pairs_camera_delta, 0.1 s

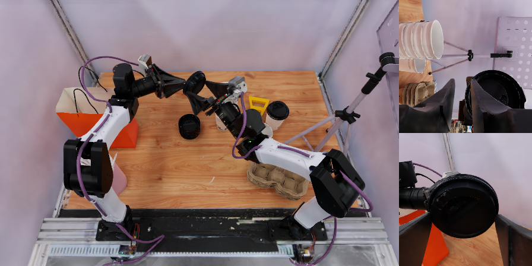R 1 -139 780, -61 -79 4, 70 -51 50, 77. L -63 -172 849, 88 -38 28, 7 -49 -87, 19. Camera 945, -2 -52 -85

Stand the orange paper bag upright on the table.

R: position x=+22 y=+12 z=+12 rotation rx=-7.3 ry=+5.3 rz=-2.1 grip=-2 | L: position x=-14 y=-12 z=+3 rotation rx=+4.8 ry=-7.9 rz=-2.4 grip=+1
